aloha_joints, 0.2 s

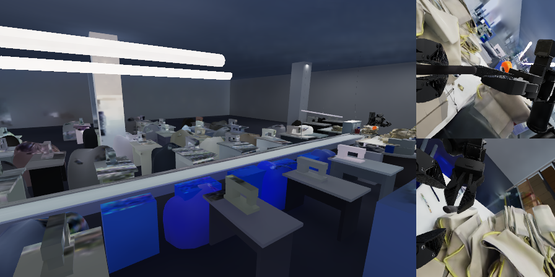R joints -13 -38 -4 -138 -111 74 -19, 323 -22 364, 29 86 -41, 75 -47 -47, 65. L joints 19 27 1 -138 -3 -2 -56, 338 31 338, 35 -92 -16, -79 -20 -58, 13. Camera 5517 -7418 1355, -95 23 -21, 23 97 0
[0.324, 0.468, 0.024, -2.415, -0.046, -0.029, -0.986, 0.14, -0.220, -0.660, -0.074, -2.415, -1.942, 1.297, -0.340, 0.70]

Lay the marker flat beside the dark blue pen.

[0.432, 0.444, 0.131, -2.386, -0.008, 0.045, -0.955, 0.00, -0.220, -0.660, -0.074, -2.415, -1.942, 1.297, -0.340, 0.71]
